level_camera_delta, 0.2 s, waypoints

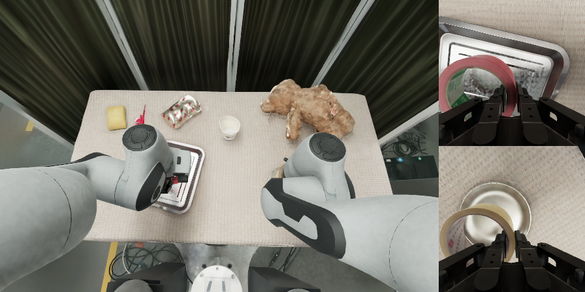R 211 748 176, 1 100 0, -61 1 -79, 11. L -168 757 200, -1 100 -1, -1 -1 -100, 14. Camera 837, -1 92 39, 100 1 0

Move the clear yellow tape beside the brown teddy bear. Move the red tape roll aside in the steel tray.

R468494536500515501489 L447484496500501499486
